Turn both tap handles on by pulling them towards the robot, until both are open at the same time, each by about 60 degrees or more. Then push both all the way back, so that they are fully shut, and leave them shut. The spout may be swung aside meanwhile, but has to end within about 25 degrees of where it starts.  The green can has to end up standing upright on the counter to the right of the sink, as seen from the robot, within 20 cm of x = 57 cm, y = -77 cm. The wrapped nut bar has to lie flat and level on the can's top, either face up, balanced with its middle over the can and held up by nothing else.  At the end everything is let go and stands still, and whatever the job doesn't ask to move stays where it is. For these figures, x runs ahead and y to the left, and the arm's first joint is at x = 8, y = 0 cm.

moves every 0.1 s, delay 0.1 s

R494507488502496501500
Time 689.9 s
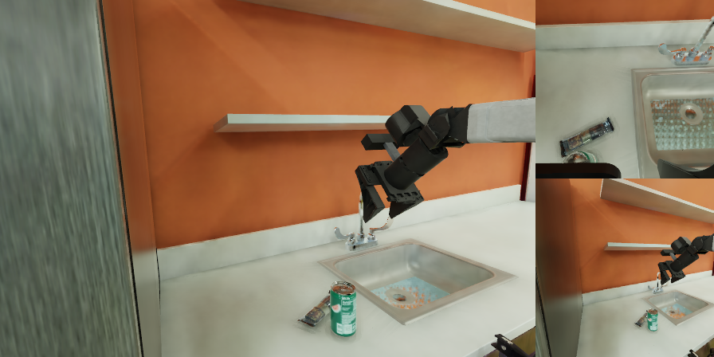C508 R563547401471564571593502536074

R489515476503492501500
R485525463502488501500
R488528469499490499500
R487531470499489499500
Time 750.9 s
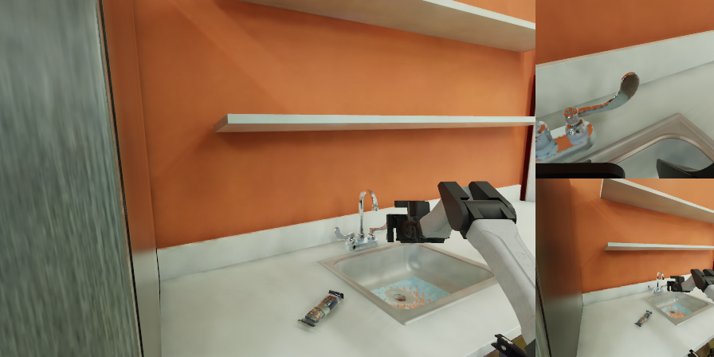C508 R622597495505524597600504494071

R513481490500503497500
R513482492500503497500
R512482492500503497500
R512481493500503497500
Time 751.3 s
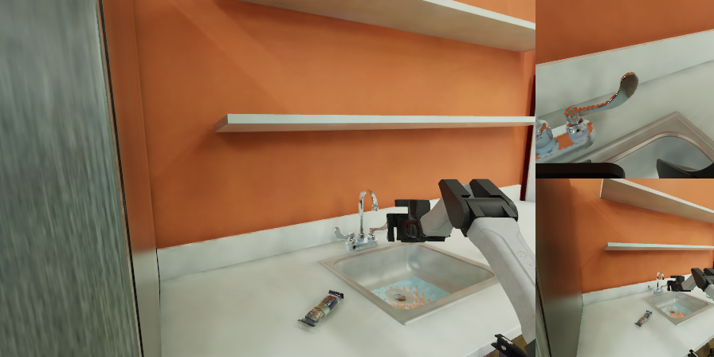C508 R622596494506525597600504493071

R512481493501502497500
R511480495502502498500
R507485497
R507493498
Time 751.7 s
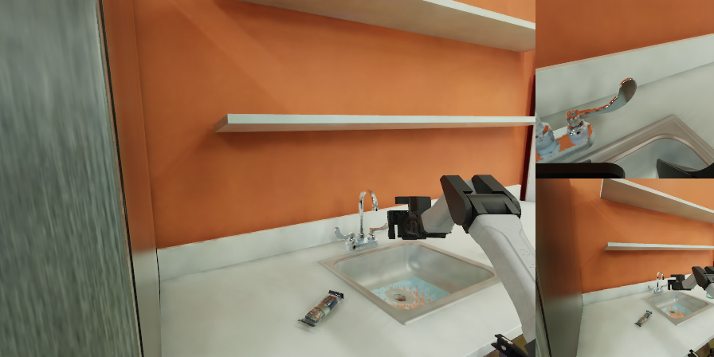C508 R622592493507525597600502492071

R506502498
R504507498
R502506498
R500505499
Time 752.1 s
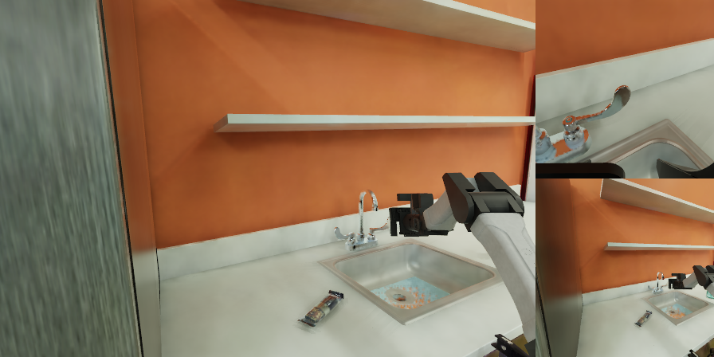C508 R624590493508524597600501491071

R499504500
R499503501
R499503501
R499502501
R499503501
R499502501
R499502501
R499502501
R499502501
R499502500
R499502501
R493498487
R488494474
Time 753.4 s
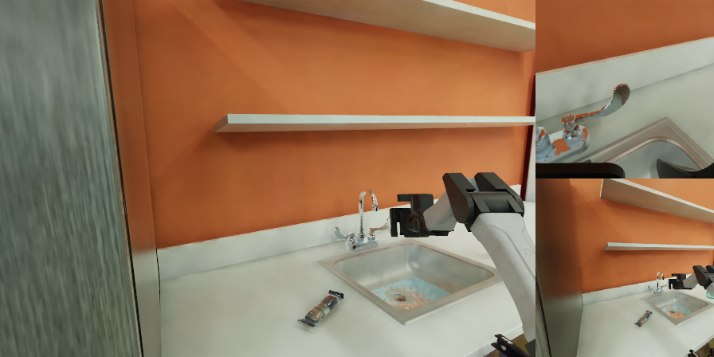C508 R624591492508524597600501491071

R483489463
R488477475
R483466478505500499496
R477466475505500499500
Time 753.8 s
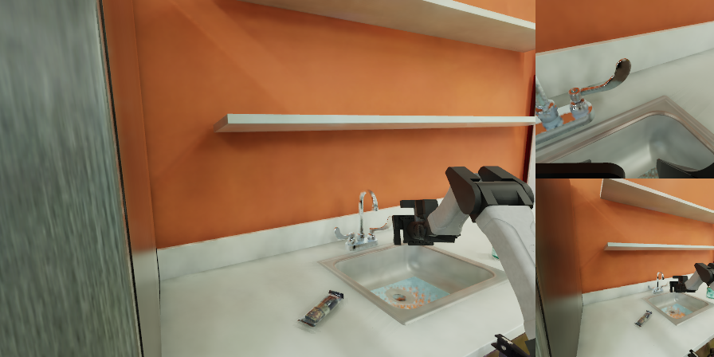C508 R622594482509528596600502490071

R470472467
R477479478
R474483482501502500500
R470486481500504501500
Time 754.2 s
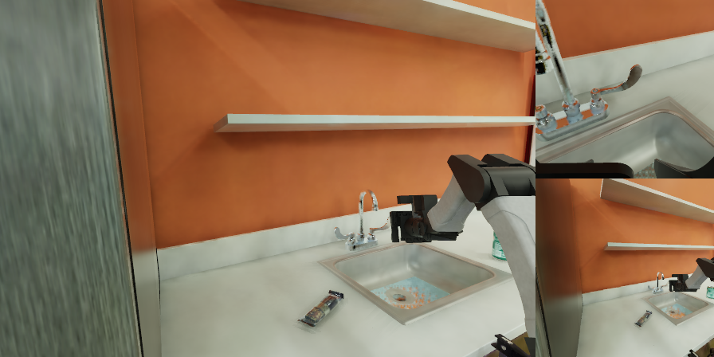C508 R615589474508527596600500491066

R461486477500504501500
R470484484502503501500
R471485486502504501500
R470488485501506501500
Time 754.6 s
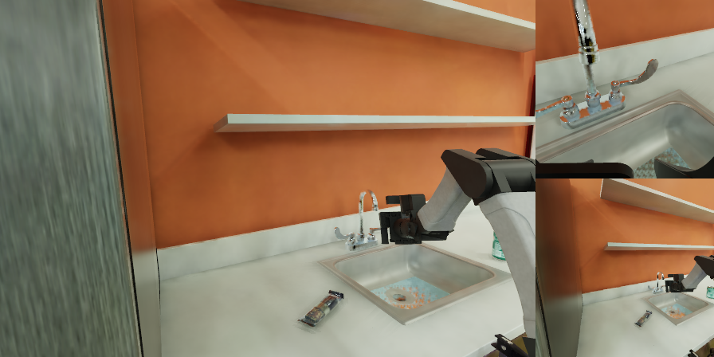C508 R604588468509529595600500490066

R465489481500507501500
R471489486500505501500
R472489485500505501500
R472490483500507501500
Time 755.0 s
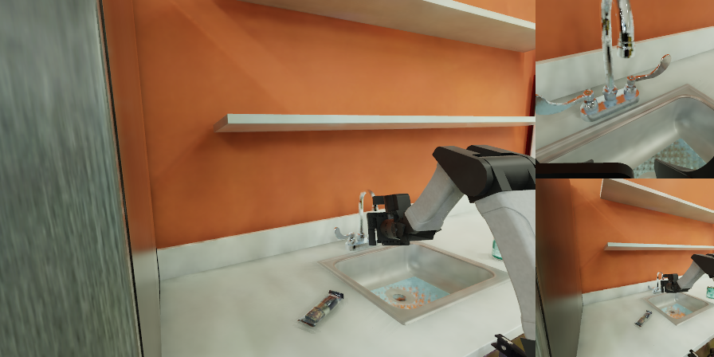C508 R593587465512531594599499487066

R467491480500508502500
R472490485501505502500
R473490484501506502500
R472491481500507502500
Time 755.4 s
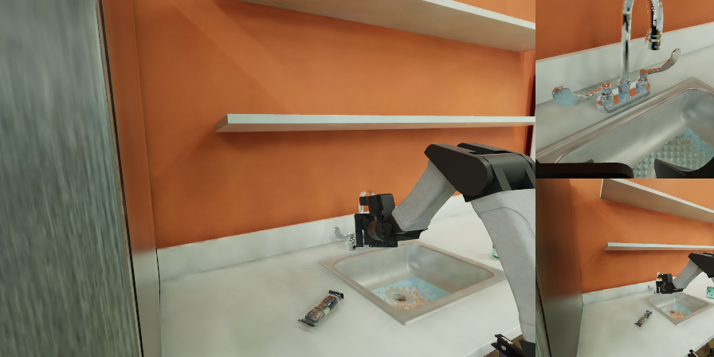C508 R583587460516533593599499484066

R468491478499508502500
R473489483501505502500
R474488483502506502500
R474488480501507502500
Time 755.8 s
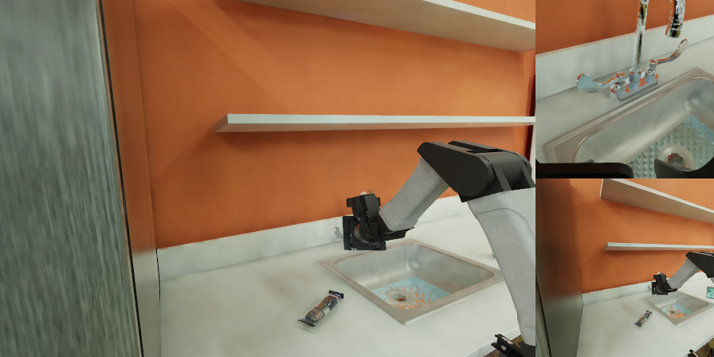C508 R572588455519536591598498480066

R469488476501508502500
R474486484503505503500
R475483484503506504500
R474483481502507503500
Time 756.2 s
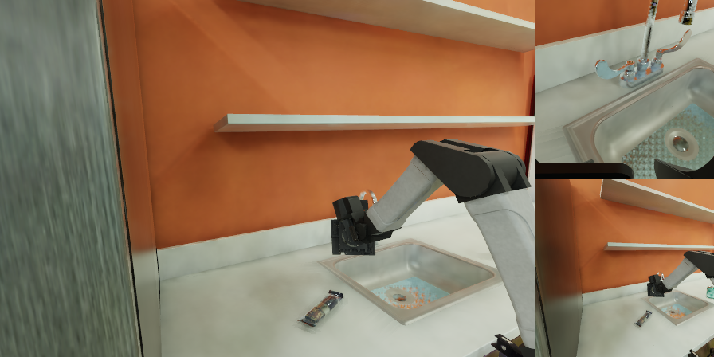C508 R563589448523540589597496476066

R469481479503508504500
R471476488506505505500
R472473488508506506500
R472474484506507506500
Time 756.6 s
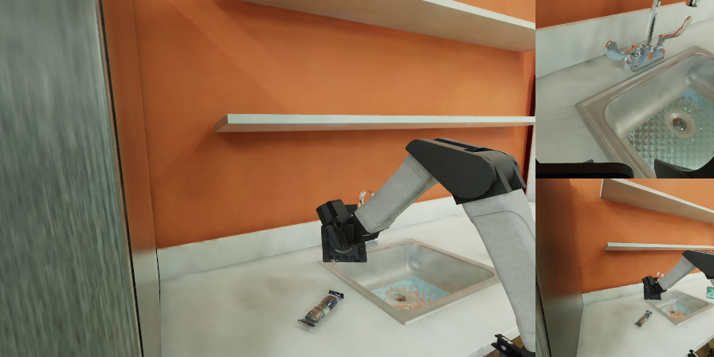C508 R555591440527544586596493473066

R468475479505508506500
R471475487507506507500
R472474487508507508500
R473477482506507507500
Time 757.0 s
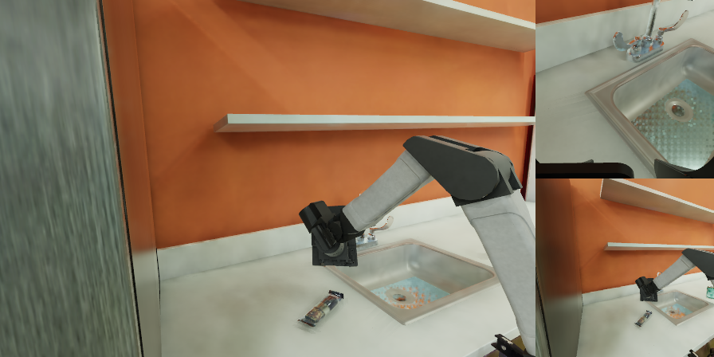C508 R547590433531545583595492469066

R468479477506508507500
R471479486507506508500
R471482486508506509500
R473488481505507508500
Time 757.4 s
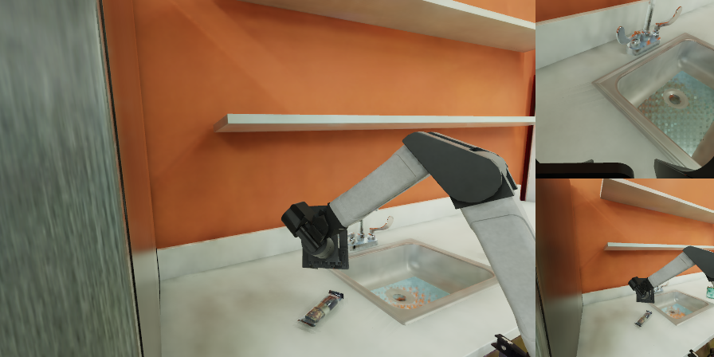C508 R540588425535546581593492464066

R470493473503507507500
R471494484505506508500
R471499483506506509500
R474503478504507507500
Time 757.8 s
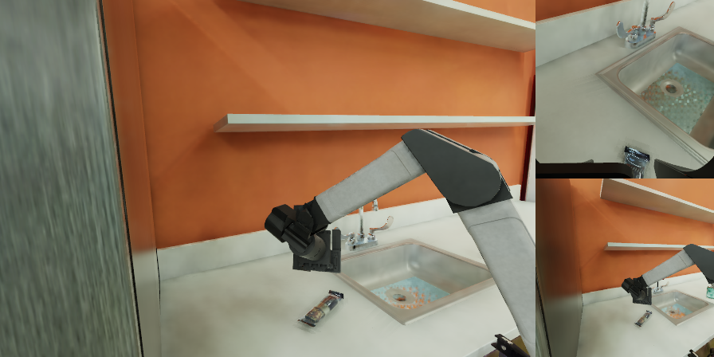C508 R534586416538548579591493460066

R471505471502507506500
R472503482504506508500
R472504482505506510500
R475506476504507509500
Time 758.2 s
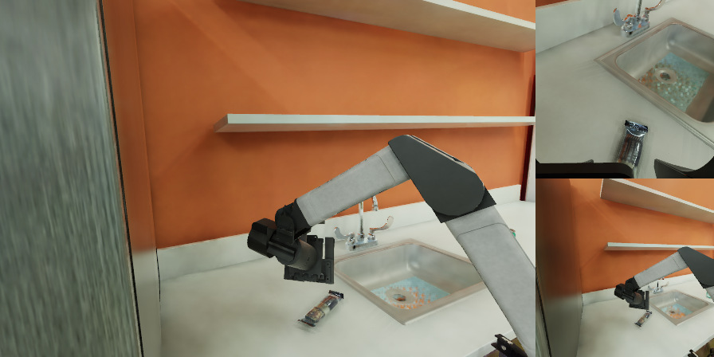C508 R528587407542549576589491456066

R475509471503507508500
R474509478504505509500
R477508482504505510500
R482507484502505509500
